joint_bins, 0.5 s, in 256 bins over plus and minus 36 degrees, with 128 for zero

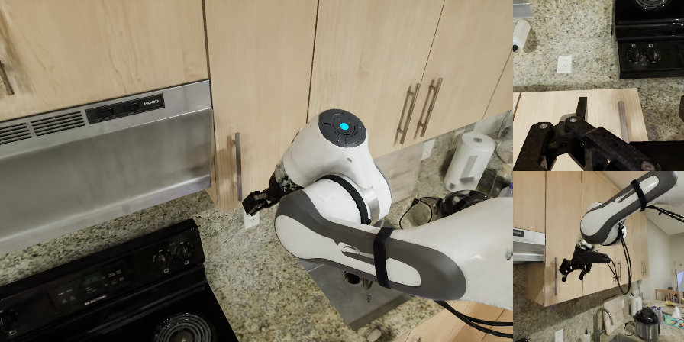R joints 5 -34 12 -145 3 144 10, 485 140 725, 53 7 -84, -10 99 2, 88. Camera -60 385 1276, 74 -29 -61, -37 -93 0

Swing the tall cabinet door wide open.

116 138 147 130 116 165 144 255
